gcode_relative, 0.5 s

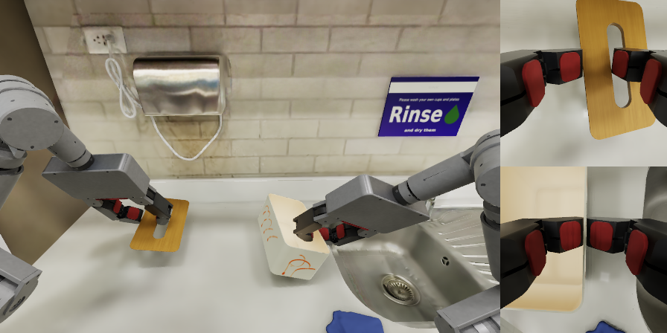R 635 -167 72, 46 44 -77, 11 -89 -44, 1. L 701 306 93, 48 -8 -88, -10 -99 4, 19. Base. Camera 124 -1 547, 90 -1 -44, -2 -100 -1

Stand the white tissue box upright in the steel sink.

T1 G91 G1 X-0.2 Y-25.5 Z-0.1 A-1.2 B-0.1 C-0.2 S0.0
T2 G91 G1 X2.2 Y-13.6 Z-3.6 A1.1 B0.8 C-0.3 S10.4
